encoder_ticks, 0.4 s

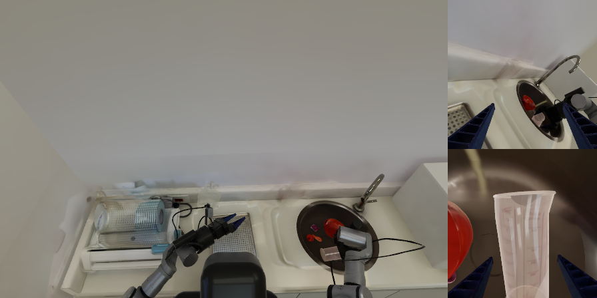R joints -25 -53 -8 -56 -44 76 -26, 362 -591 -83, 16 -20 -97, -99 -9 -14, 83. L joints -26 32 -28 -116 58 25 64, 437 -66 196, 57 -82 -2, -58 -42 70, 89. Camera -86 -21 1191, 69 1 -72, -2 -100 -3
1758,1446,1962,1406,1552,2912,1749,83,1756,2415,1734,723,2706,2330,2778,89

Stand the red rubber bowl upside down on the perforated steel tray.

1741,1478,1986,1460,1582,2849,1748,43,1756,2415,1734,723,2706,2330,2778,88
